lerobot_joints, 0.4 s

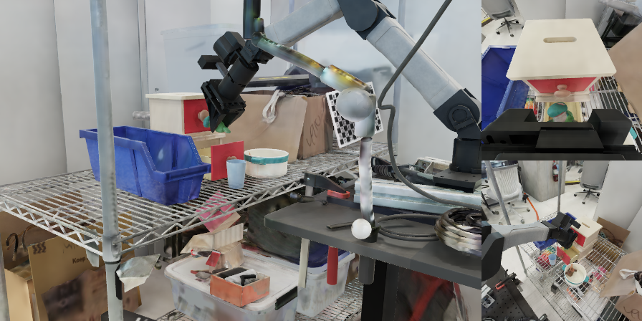R joints 8 135 110 -19 7 7, 595 67 138, 72 -2 -70, -3 -100 0, 33. Camera -223 885 283, 66 -73 -20, -74 -67 0
{"j1.pos": 7.9, "j2.pos": 135.5, "j3.pos": 110.1, "j4.pos": -19.1, "j5.pos": 6.7, "j6.pos": 6.6, "grip.pos": 45}

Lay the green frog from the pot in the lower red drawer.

{"j1.pos": 7.6, "j2.pos": 141.2, "j3.pos": 110.7, "j4.pos": -15.6, "j5.pos": 7.1, "j6.pos": 7.3, "grip.pos": 13}
